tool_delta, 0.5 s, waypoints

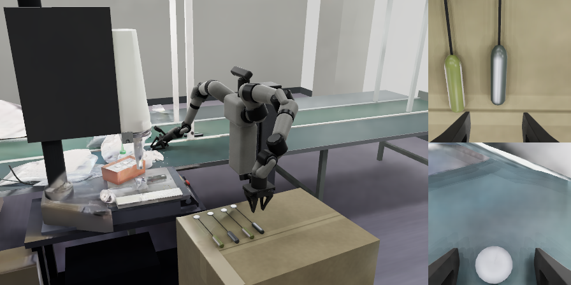R -390 855 2250, -82 49 -31, -35 0 94, 53. L 158 693 1201, 0 100 0, 90 0 43, 37. Base. Camera 867, 0 34 94, 100 0 0

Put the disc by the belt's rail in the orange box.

R501499501501501500466 L500500500500500500501 B500500500
